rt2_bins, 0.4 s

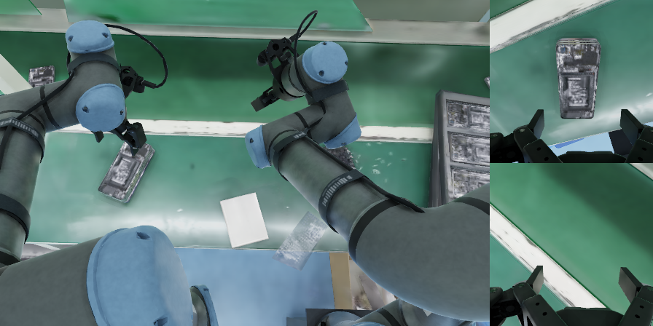R 596 -64 118, 32 27 -91, 64 -77 0, 88. L 429 301 136, -25 9 -96, -34 -94 0, 88. Camera 79 0 958, 36 0 -93, 3 -100 1

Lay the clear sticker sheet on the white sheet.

0 123 128 128 128 130 125 0 127 129 131 128 128 128 0
